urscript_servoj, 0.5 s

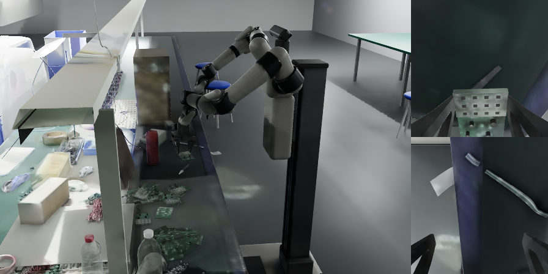R joints -56 95 -73 -119 -2 12 -56, 301 -371 142, -1 2 -100, 100 1 -1, 89. L joints -52 -1 -70 -80 32 83 -18, 394 -85 74, 2 0 -100, -96 -29 -2, 53. Camera 492 1795 828, -10 -93 -34, -99 11 0
servoj([-0.9723, 1.6654, -1.2786, -2.0806, -0.0433, 0.2096, -0.9763]) # right
rq_move(2) # right
servoj([-0.9004, -0.0202, -1.2232, -1.4031, 0.5588, 1.4556, -0.3194]) # left
rq_move(104) # left

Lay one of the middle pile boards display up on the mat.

servoj([-0.9498, -0.2837, -1.3517, -1.1244, 0.5845, 1.3373, -0.3877]) # left
rq_move(121) # left
